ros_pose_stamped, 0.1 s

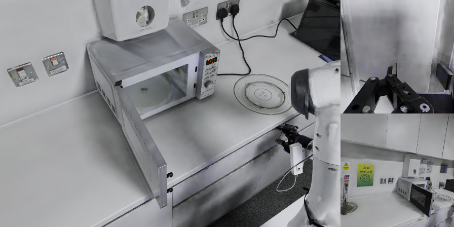R 405 -331 -78, 91 1 -42, 42 1 91, 63. Camera -6 468 869, 58 -35 -73, -52 -86 0
pose: {position: {x: 0.4054, y: -0.3312, z: -0.0781}, orientation: {x: 0.590, y: 0.601, z: 0.381, w: 0.382}}
gripper: {position: 0.0627}

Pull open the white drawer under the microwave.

pose: {position: {x: 0.4192, y: -0.3364, z: -0.1005}, orientation: {x: 0.594, y: 0.605, z: 0.379, w: 0.370}}
gripper: {position: 0.0617}
